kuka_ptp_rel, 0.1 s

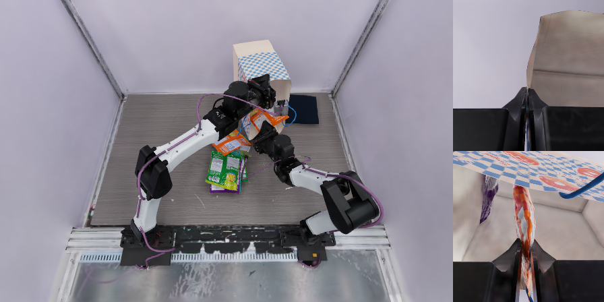R joints 25 83 31 40 1 -101, 400 -154 196, 89 42 -20, 9 26 96, 9. L joints -48 118 112 7 0 80, 451 -144 395, 67 -74 1, -12 -12 -99, 3. Camera -165 -12 972, 50 1 -87, 0 -100 -2

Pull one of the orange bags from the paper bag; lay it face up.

R: PTP_REL {A1 0.06, A2 -0.22, A3 0.12, A4 -0.43, A5 0.12, A6 -1.48}
R: GRIP(0.0)
L: GRIP(0.0)
